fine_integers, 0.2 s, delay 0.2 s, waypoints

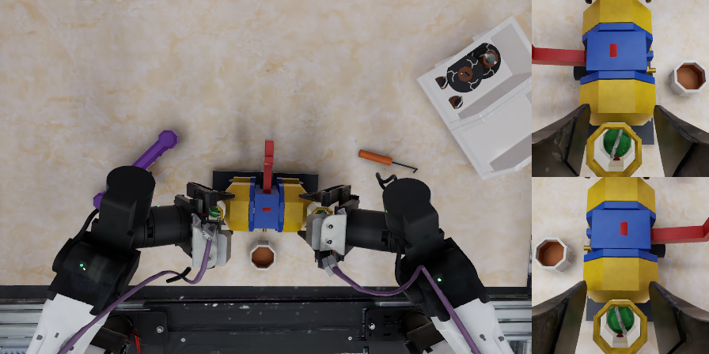R 261 -59 141, 3 88 -47, 100 -3 0, 61. L 266 70 144, -2 -88 -47, -100 3 -1, 62. Camera 401 23 783, -11 -3 -99, 0 -100 3
26095,-5946,14102,-15902,-15391,-9546,6143,26564,6989,14366,15313,-15894,9231,6161

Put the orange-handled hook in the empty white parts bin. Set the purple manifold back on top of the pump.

26131,-8356,15278,-16085,-15424,-9639,6240,26794,9323,15342,15542,-15988,9328,6154
